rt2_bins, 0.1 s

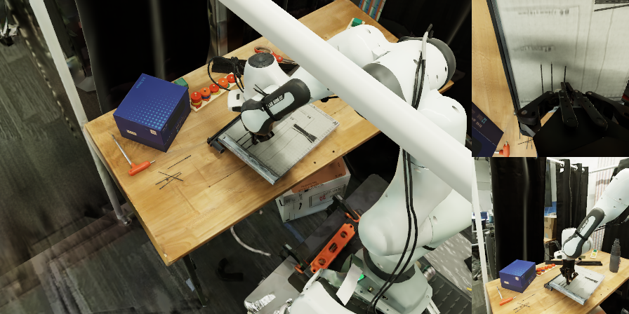R 522 -33 62, -2 2 -100, -100 -2 2, 1. Camera -41 552 1234, 40 -36 -84, -67 -74 -1

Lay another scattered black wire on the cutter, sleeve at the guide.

0 128 128 128 128 128 128 254
